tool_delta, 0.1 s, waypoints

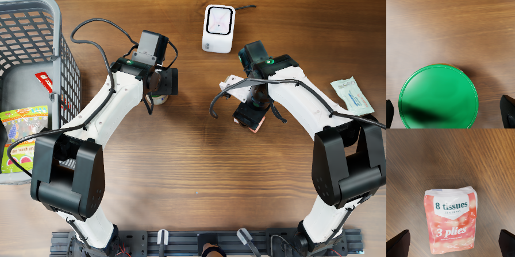R 154 843 312, -4 100 2, 53 0 85, 81. L -107 809 384, 3 92 39, 100 0 -7, 88. Camera 904, -1 95 30, 100 1 0

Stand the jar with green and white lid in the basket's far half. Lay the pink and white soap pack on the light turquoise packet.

R491498528501499499499 L490496525501500500501
